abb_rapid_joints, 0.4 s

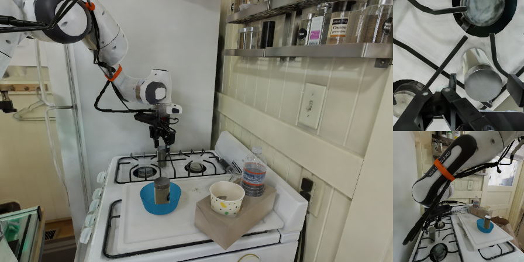R joints 24 30 9 -104 -6 135 10, 559 341 89, 1 0 -100, -41 91 0, 65. Camera 254 -556 501, 44 84 -32, 89 -46 5
MoveAbsJ [23.7,30.3,8.5,-104.4,-5.8,135.2,9.7], vmax, fine, tool0;
g_MoveTo 64.8;

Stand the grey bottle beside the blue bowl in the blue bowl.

MoveAbsJ [23.7,30.3,8.5,-104.5,-5.8,135.2,9.7], vmax, fine, tool0;
g_MoveTo 24.9;
